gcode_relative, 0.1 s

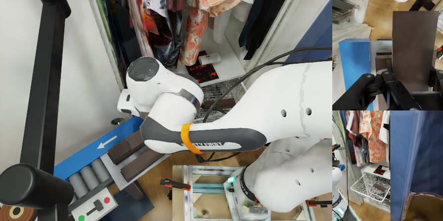R 367 -147 249, -2 0 -100, -59 81 1, 46. Camera 322 146 968, 1 -45 -89, -100 -2 0

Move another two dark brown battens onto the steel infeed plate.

G91 G1 X6.0 Y13.5 Z0.1 A-0.1 B-0.1 C0.4 S5.9
